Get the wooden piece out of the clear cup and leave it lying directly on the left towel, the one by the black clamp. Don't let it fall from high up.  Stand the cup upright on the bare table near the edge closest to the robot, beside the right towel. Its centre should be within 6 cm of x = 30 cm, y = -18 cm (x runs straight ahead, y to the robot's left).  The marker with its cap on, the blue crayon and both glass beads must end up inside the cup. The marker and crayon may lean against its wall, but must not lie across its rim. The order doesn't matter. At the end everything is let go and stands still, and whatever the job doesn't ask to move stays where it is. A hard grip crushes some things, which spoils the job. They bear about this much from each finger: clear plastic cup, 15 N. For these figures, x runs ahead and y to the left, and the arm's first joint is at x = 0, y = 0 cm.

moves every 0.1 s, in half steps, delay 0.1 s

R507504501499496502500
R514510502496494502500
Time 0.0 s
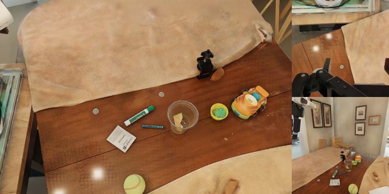C563 R424602326478596514500486599089e321537314

R531520503490484505500
R550530506485474506500
R572540508481466507500
R589546510477460509500
R576534506482468509500
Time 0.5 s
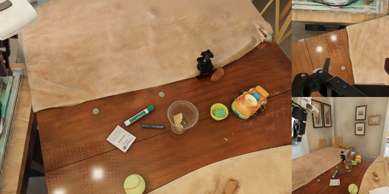C563 R429607327474596505489492599089e328534314

R580534508481466510500
R586534507479464509500
R574524505484470507500
R579530509482468509500
R584534509479464509500
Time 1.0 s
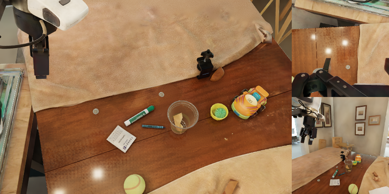C563 R440615329468594487470502595089e346528316

R573526507485470506500
R580532510484468507500
R586536510481464507500
R574528508485470506500
R581534513484468507500
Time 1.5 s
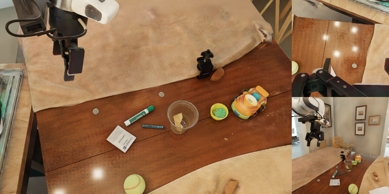C563 R451622330467590470451511587089e363526320

R586536513482464509500
R576528509484470507500
R581534513484468507500
R588538514482464509500
R575528511486470507500
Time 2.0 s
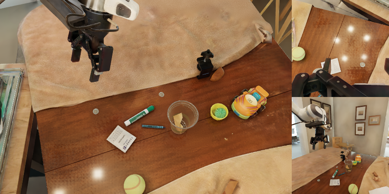C563 R462629331470584454435517574089e378528324

R579534515484468507500
R588538514482464509500
R575528514486470507500
R581534516485468508500
R586538516482466509500
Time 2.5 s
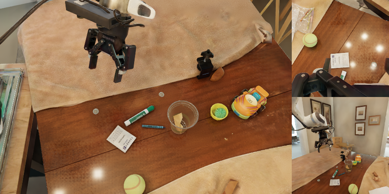C563 R474637332476576440420520557089e392532329

R573528512484472507500
R576534515482470509500
R584536516481466510500
R571526513485472508500
R574532515482470509500
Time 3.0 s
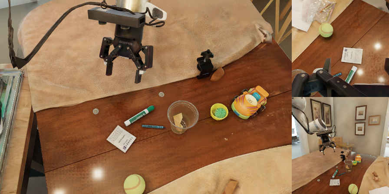C563 R486644334486568428410521538089e403539334

R581534516481466510500
R569526514484472507500
R575532516482470509500
R582534514481468510500
R571526513484474507500
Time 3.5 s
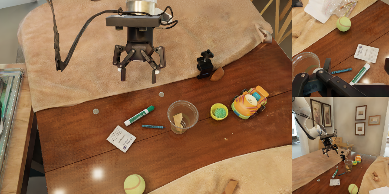C563 R497651336497559420403519517089e412546338

R575532514482472509500
R583536513479468509500
R572526511484472507500
R575538511482468509500
R578546511479464509500
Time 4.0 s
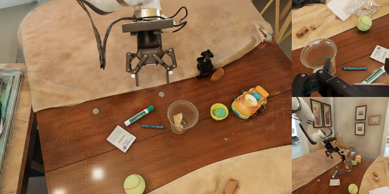C563 R507658337510550414401514497089e419555343

R573556507478460510500
R561562502479462509500
R548558499482468509500
R537546497486474507500
R528534498490478505500
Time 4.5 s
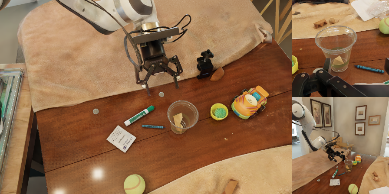C563 R517671337527539412404505473089e424563347

R523524498492482504500
R517518499493484502500
R513516498495486503500
R511512499496488502500
R510510498496488502500
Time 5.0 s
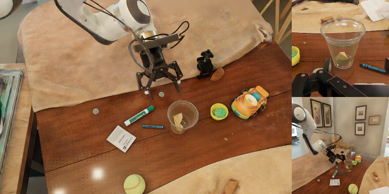C563 R519675336533536413406502466089e426566348

R511510496496488502500
R510512498496488502500
R510508498497490503500
R508502499499492502500
R507498501
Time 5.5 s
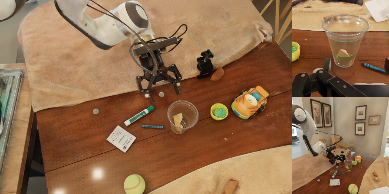C563 R519678335536534413408500461089e426567349

R507496501
R507496501
R507494501
R504494501
R502494501
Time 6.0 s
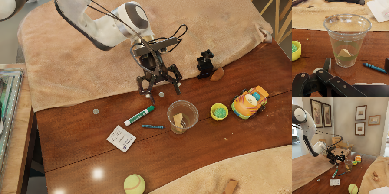C563 R520678336537534414408500460089e426568349

R500494500
R498494499
R498494499
R498496499
hold
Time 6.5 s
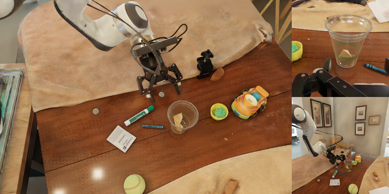C563 R520678336538534414409500459089e426567349

hold
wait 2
R504504495
R506506492
R518512481
R526520472
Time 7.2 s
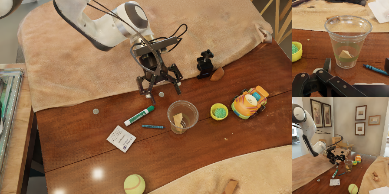C563 R520678335538534414409500459089e426567349

R536526457
R544534448
R546534442
R545530447
R538524461
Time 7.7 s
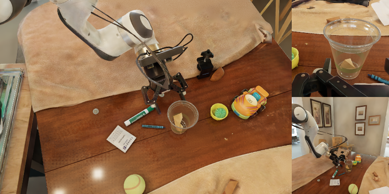C563 R525680326539534414409499458089e428568347

R533520470
R531518476
R528516479
R527516481
R523516488
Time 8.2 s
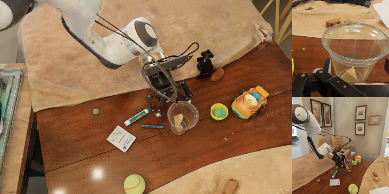C563 R528681320539534414409499458089e429569344

R523516488
R523516488
R523516485
R523516488
R522516490
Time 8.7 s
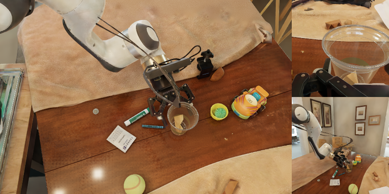C563 R530681317539534414409499459089e430569343

R521516491
R519516496
R518516497
R518516500500502500493
R518516500500502500493
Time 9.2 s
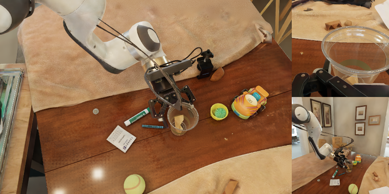C563 R530681316539534414409499459088e430569343

R517516499501502498495
R514514499
R508512499
R506506502
R502502504
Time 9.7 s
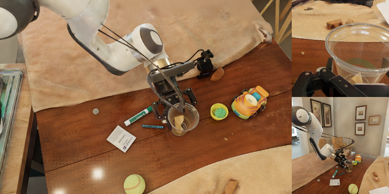C563 R532683315538534414409500459082e431572342

R499498504
R496496502
R496496499
R496496499
R494496498
R496496499
R496496499
R496496499
R496496499
R496496499
R496496499
R496496499
R496496499
R496496499
R496496499
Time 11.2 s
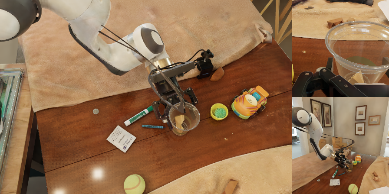C563 R533683316538535414409500459082e432572342

R496496499
R496498499
hold
hold
hold
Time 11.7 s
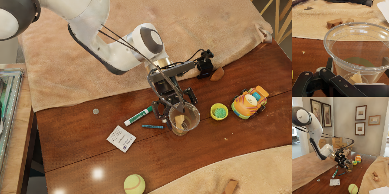C563 R532683316538535414409500459082e431572342

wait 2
R503490500
R501480498
R496456507
R491436516
R478420542501502498500
R464414561501504496500
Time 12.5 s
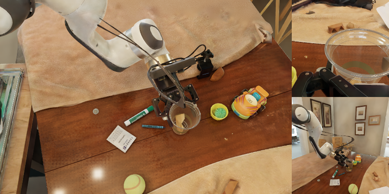C563 R532677317539534414409501459082e430568342

R454430576505508491500
R449450585507510485500
R454472573507512482500
R455488572511516475500
R458500572513520469500
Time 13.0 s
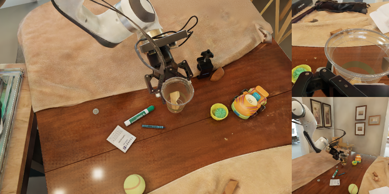C563 R526665332538534414408509462082e423561346

R464504564512518471500
R467504569513520469500
R469504576516522466500
R476506572513520469500
R477508577514522468500
